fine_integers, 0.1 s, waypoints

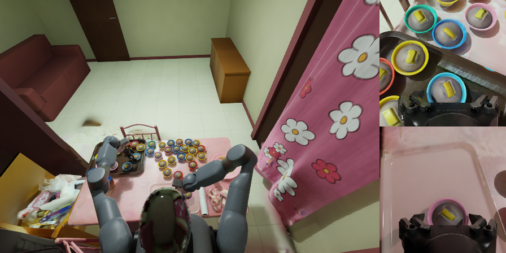R 328 48 25, 7 42 -91, 99 -17 0, 85. L 670 382 27, 15 -31 -94, -89 -45 0, 88. Camera -81 -64 1206, 67 -2 -74, -5 -100 -2
32756,4792,2544,-21564,-18136,-4766,8531,66968,38163,2743,24867,-15351,4429,8817

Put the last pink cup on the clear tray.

32812,4653,2412,-21598,-18186,-4694,8876,66979,38102,2722,24834,-15393,4406,8912
